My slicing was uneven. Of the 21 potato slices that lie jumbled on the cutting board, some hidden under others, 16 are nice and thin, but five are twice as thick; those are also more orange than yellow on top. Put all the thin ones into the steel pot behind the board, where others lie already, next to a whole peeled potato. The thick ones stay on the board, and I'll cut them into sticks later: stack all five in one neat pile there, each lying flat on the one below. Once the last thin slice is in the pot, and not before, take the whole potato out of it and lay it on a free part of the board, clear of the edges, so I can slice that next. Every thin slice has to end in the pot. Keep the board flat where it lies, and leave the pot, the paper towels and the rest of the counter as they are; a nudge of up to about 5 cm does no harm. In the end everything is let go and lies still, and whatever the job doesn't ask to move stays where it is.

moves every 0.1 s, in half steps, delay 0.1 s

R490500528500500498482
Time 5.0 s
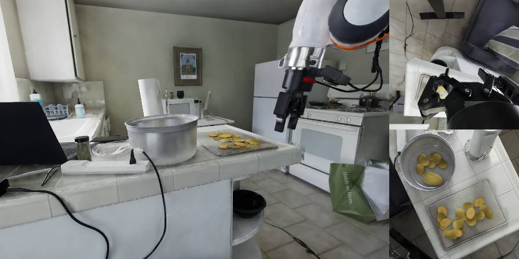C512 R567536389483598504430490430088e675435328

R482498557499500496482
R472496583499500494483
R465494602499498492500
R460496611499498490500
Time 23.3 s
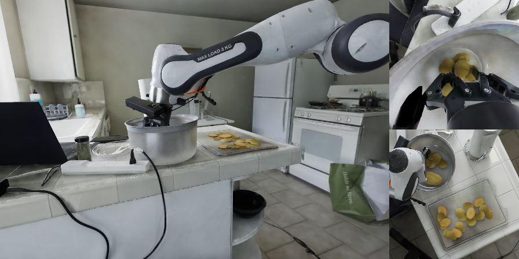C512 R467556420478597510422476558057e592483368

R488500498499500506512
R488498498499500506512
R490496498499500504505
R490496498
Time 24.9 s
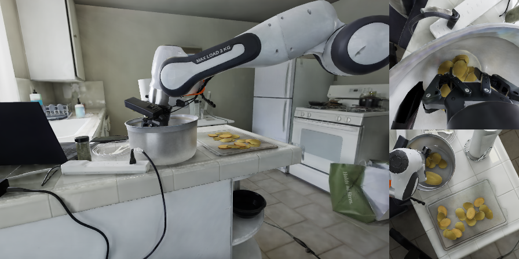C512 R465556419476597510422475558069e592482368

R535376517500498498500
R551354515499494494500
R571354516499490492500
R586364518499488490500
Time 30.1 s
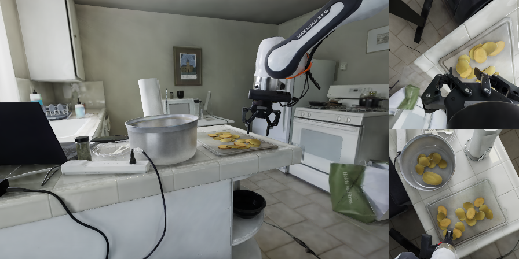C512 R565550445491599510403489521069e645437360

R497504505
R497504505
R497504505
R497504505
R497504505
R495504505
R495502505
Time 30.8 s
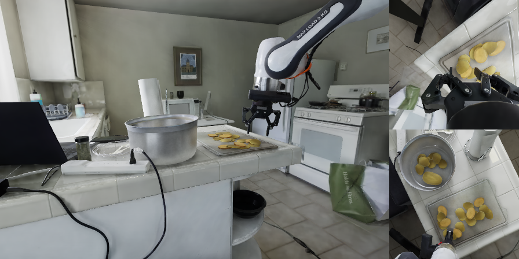C512 R565551445491599510403489522069e645437360

R497500505
R496498503
R496498503
hold
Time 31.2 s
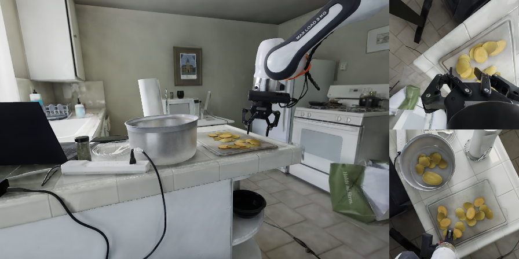C512 R564551445491599510403489522069e644437360

hold
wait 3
R498512500
R496526503498500502500
R494534503
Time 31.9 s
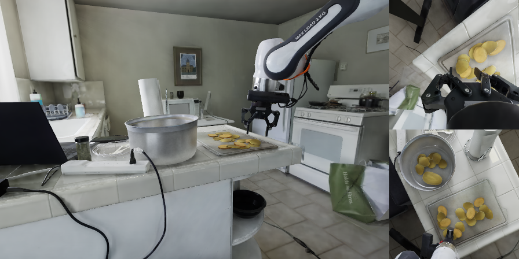C512 R564552446492599510403490522069e644437361

R493538505
R493534505
R492528503
R492520503
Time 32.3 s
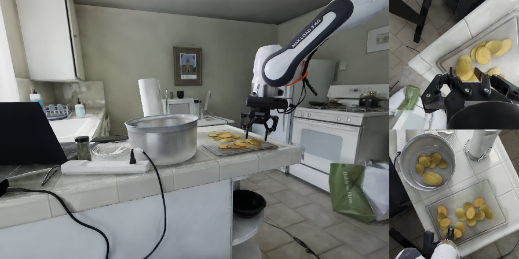C512 R564557447492599510403490522069e641439363

R494514501
R494510501
R494508501
R494508501
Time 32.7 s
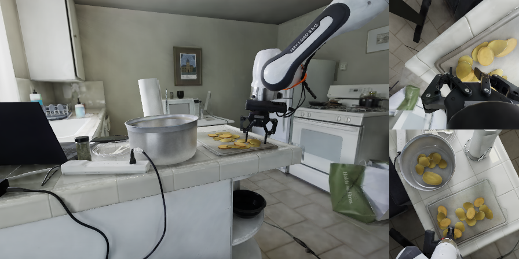C512 R564559447493599510403491522069e640439364

R492510501
R494510499
R493510497
R497508496
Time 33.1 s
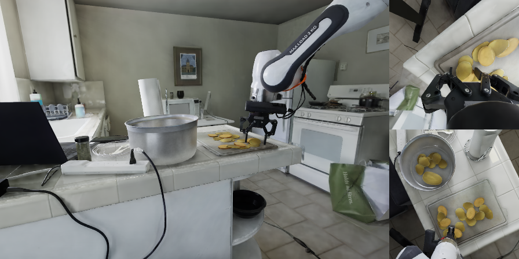C512 R563560447493599511403490522069e639440364

R497506496
R499506496497500505490
R499506494497500505490
R501508494497500505484
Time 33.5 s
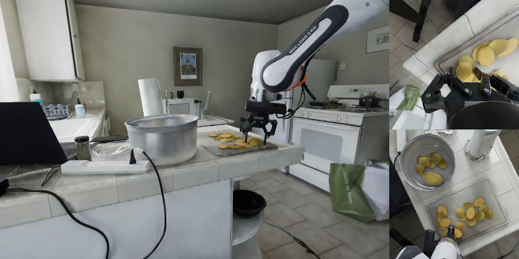C512 R563560447492599511403490522064e639440364

R506506489496500503493
R508508487496500503487
R510508486496500503493
R510508486496500503485
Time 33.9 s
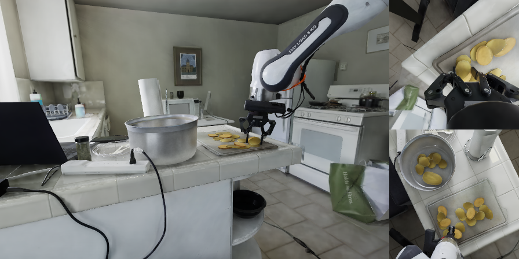C512 R562559448492599511403489521050e639440364

R512510486494502503490
R512510486494502503490
R512510486494502503490
R512510486
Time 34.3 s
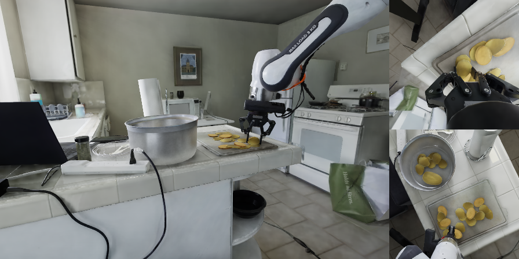C512 R562559448491599511403489522047e639440364

R512510486
R512510486
R512510486
R512510486
R512510486
R512510486
R512510486
R512510486
R512510486
R512510486
R512510486
R512510486
R512502488
R510494488
R510476488
R510458488
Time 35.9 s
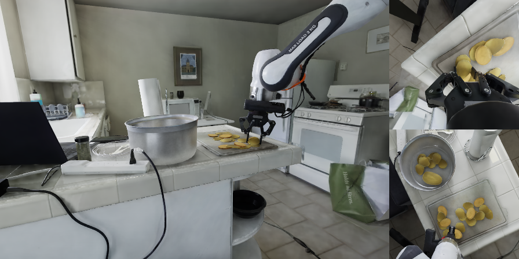C512 R562559448491599511403489523047e640439364

R512448488
R508442489
R506446489
R503454491
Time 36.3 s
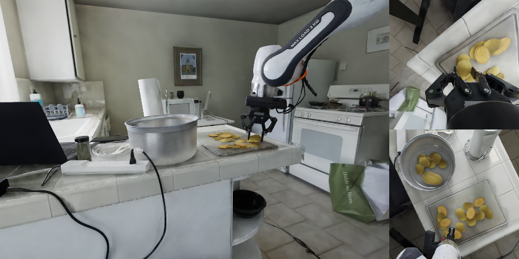C512 R563555447491599510403489524047e641439363

R503468493
R501476494
R501482496
R501482496
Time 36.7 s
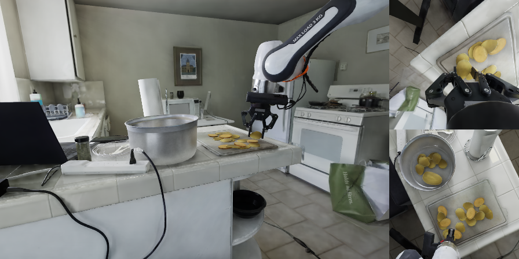C512 R564553447491599509403489524047e643438361

R501482496
R501482496
R499482496
R499486496
R500490498
hold
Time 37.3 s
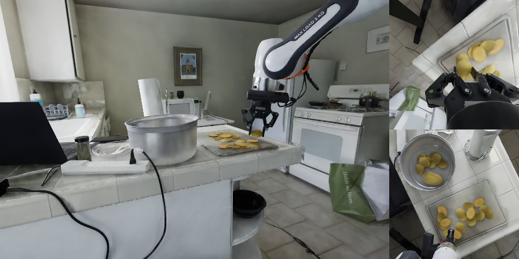C512 R564550446490599509403489523047e644437361

hold
R498504500
R498504500
R498504500
R498504500
R498504500
R498504500
R498504500
R498504500
R498504500
R498504500
hold
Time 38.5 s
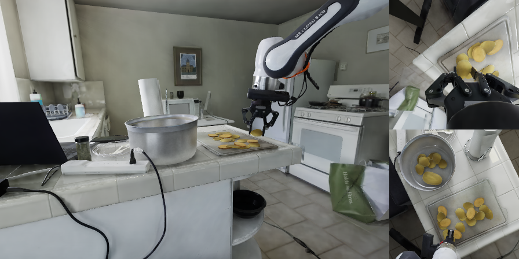C512 R564550446491599509403489522047e644437360

hold
hold
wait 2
R459472494500504502490
R419448484501508506490
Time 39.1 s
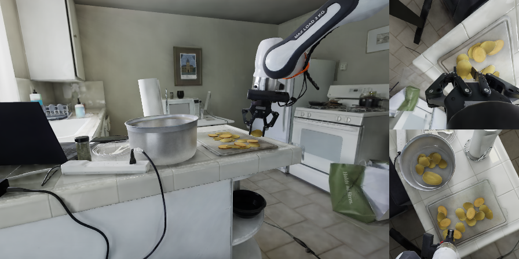C512 R564550446490599509403489522047e644437360

R385424477499514508490
R368416471499518508490
R367414473497520509490
R368418479497522507490
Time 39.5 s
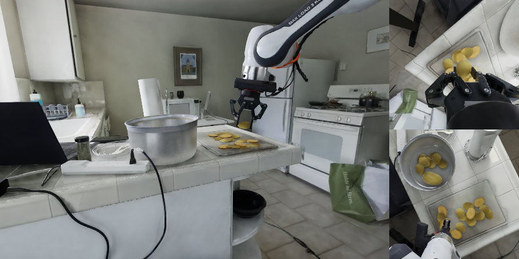C512 R545538441485598510405483527047e641438360

R385432487497520505490
R398446493499520504490
R408454495499518504490
R433470498498514502490
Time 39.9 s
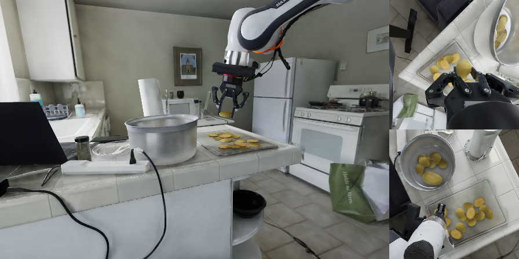C512 R530528437482598510408480533047e636440360

R433472496498514502490
R428472493498516502490
R417470488497516505490
R430476490498514502490
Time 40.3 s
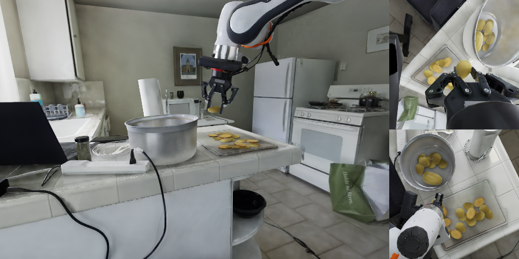C512 R518523435480597510410477537047e630442362

R426482491498514502490
R420486492498516502490
R411486489499516504490
R426488493498514502490
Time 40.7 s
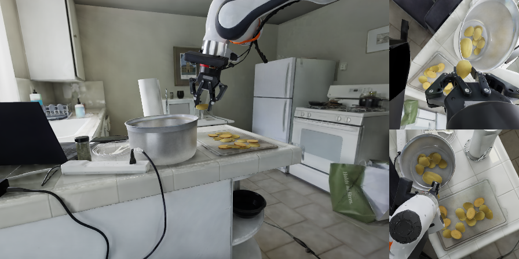C512 R507521432478597510412475541047e624446364

R424492493498514502490
R418496492498516502490
R409496489499516504490
R424498491498514502490
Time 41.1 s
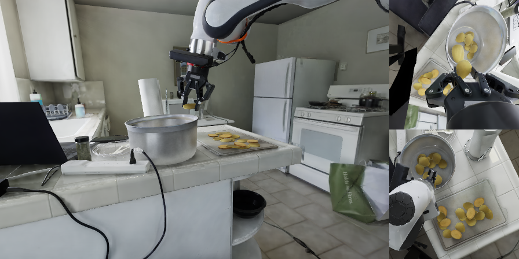C512 R496520429476597510415474545047e617451365

R422506491499514504490
R418512492499516504490
R411518489499518504490
R428514493498514502490
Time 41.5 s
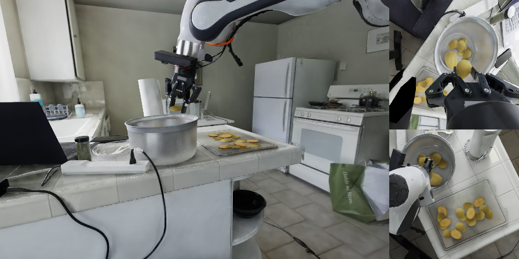C512 R486522427474596510417473548047e611457366

R430530492499514504490
R435542496499516504490
R432554494499516506490
R445544496499514506490
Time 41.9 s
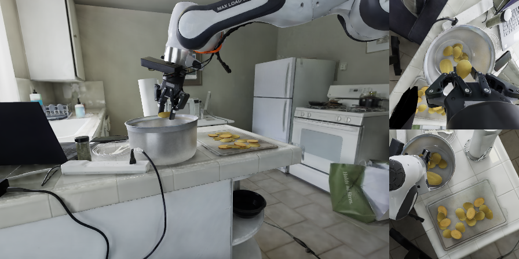C512 R477527424473596510419472552047e603465367

R449552497501512506490
R455560499501512506490
R457568498501512506490
R464556501501512506490
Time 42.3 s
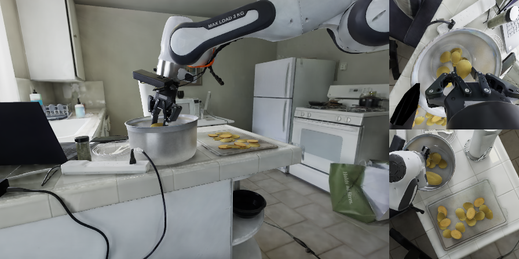C512 R470539422473596509421472555047e598472368

R468552501503510506490
R470544502503508506490
R474538502503508504490
R478530503503508504490
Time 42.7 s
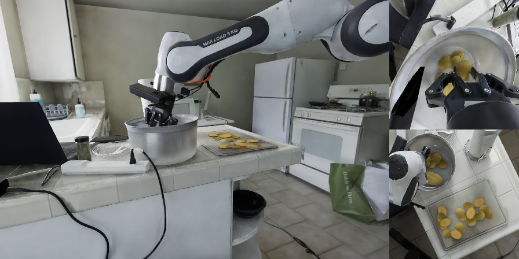C512 R467547421472595510422471556047e596476368

R478524503503508504490
R481518505503506504490
R481514505503506504490
R481512505503506504490
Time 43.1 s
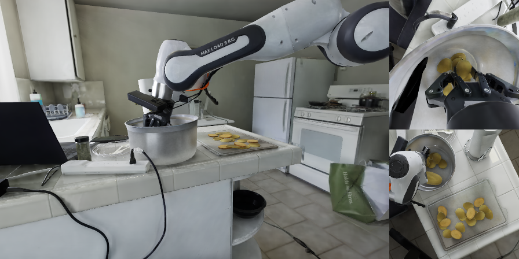C512 R466553420472596510422472556047e594479368

R482508505503506504490
R482510505503506504490
R482510505503508504490
R484508504503508504490
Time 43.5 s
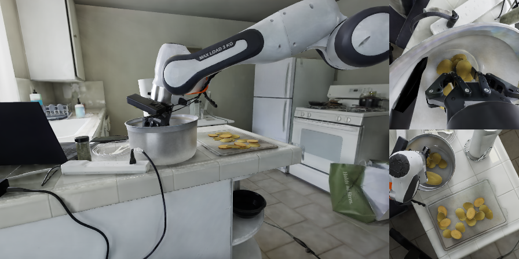C512 R465555420472596509422472556047e594480368

R485504506503508504514
R487498506503506504512
R487494508503506504512
R489494508503506504500
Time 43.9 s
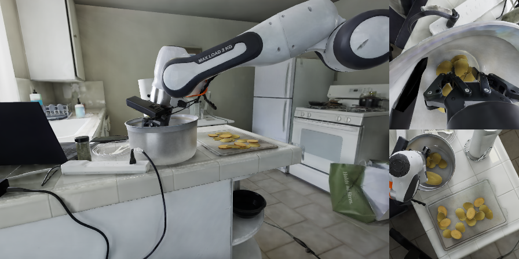C512 R464556420472596509422472556060e593481368

R489494508503506504500
R491498505503506504500
R495500505
R497500505
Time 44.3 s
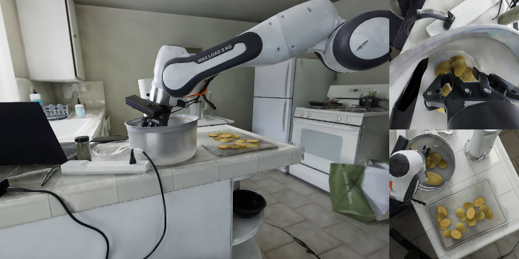C512 R463555420471595510424470558059e593482368

hold
hold
hold
hold
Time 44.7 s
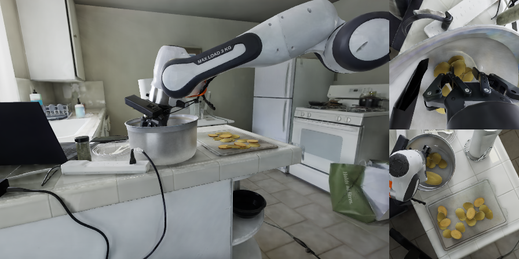C512 R463555420470595511425470558059e593482368

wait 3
R515458506
R528414514
R543378518503486493500
R557358516504472487500
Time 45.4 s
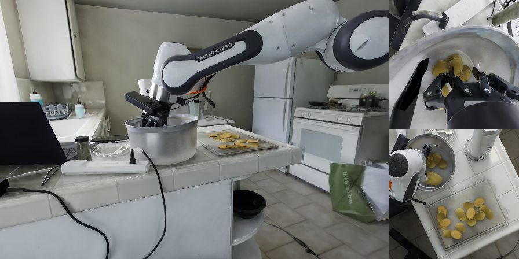C512 R463550422469594513425468558059e594480368

R576360519506458483513
R584374524505450481513
R593408527505450481513
R595436526504452483500
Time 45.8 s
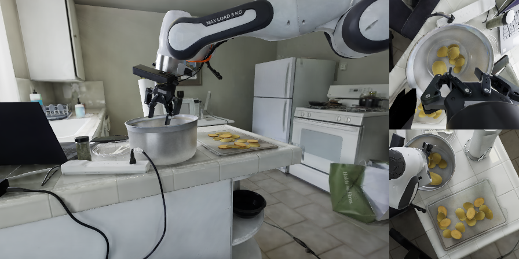C512 R472529427474596512414471543072e598473369

R590460521502456486500
R597482516500458486500
R605492513500458484500
R608496508500458484500
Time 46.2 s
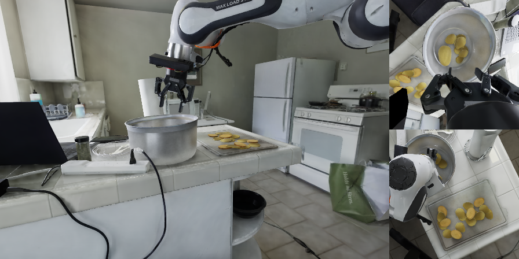C512 R483522435478597511406476522073e604466371

R614498505500458484500
R616500505498456486500
R614502503498458486500
R614508503498458486500
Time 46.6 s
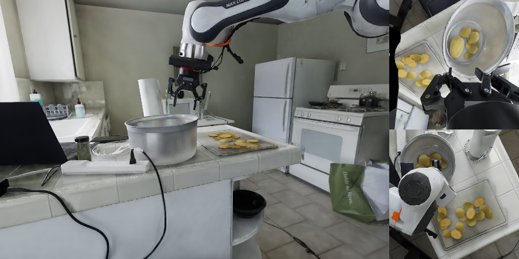C512 R495522440482598510402481506073e610460372

R614514503498456488500
R607518500498458488500
R607524500499458490500
R604530503499456490500
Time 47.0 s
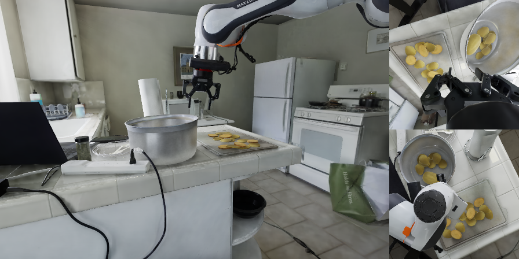C512 R509524445486599507401487488073e617454372

R599532501499458492500
R597538502499458492500
R595544500499456492500
R591544499499458492500
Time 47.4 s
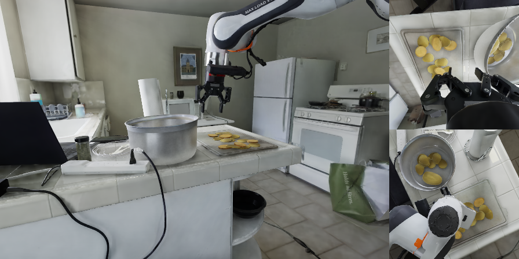C512 R523530450491599505405493468073e623451373

R589548499499458492500
R589548499499456492500
R587548497497458492500
R587548497497458494500
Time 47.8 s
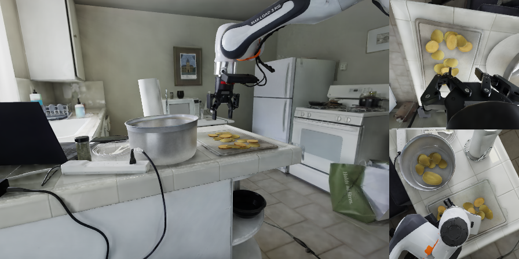C512 R532537454494600503412497454073e626449374

R589548499497456494500
R587546497497458494500
R565530488497468496500
R556524486497472496500
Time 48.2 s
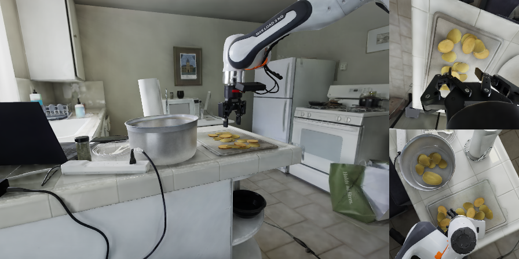C512 R543545458498600502421499439073e628449375

R548518483498474498500
R548518483498474498500
R544514483498478498500
R542512484498482498500
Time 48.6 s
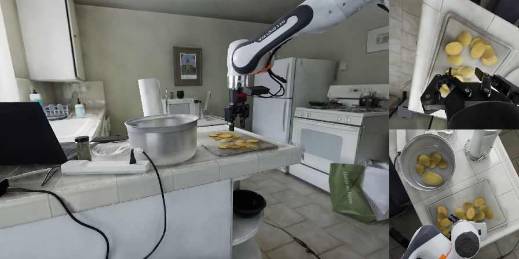C512 R549549460500600501428501431073e629449376

R538508482498486500500
R534508481498486500500
R534508481498488500500
R529504479498488500500
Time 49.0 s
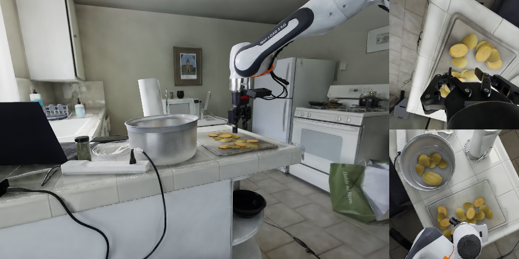C512 R552551461501600500430501429073e630449377

R530504481498490502500
R530504481498490502500
R527502480498492502500
R525500478498492502500
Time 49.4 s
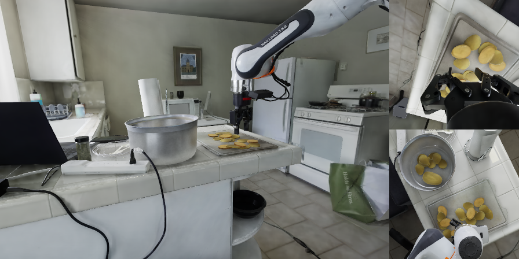C512 R553553461501600500431501428073e630449377

R520498475498492502500
R519496475498492502500
R519496475498492502500
R517494475498492502500
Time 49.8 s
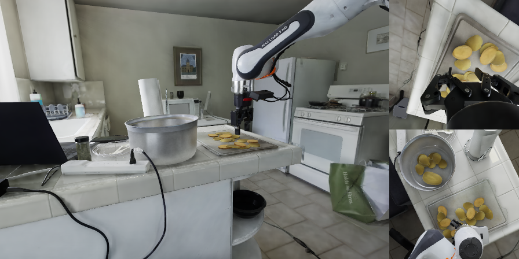C512 R554553461501600501431501428073e631448377

R517496475498494500500
R515500480
R510504486
R505508493
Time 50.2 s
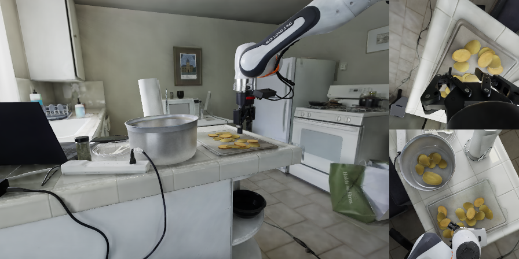C512 R556551458500600500433500426073e633446375

R500508500
R497506505
R495502505
R495502507
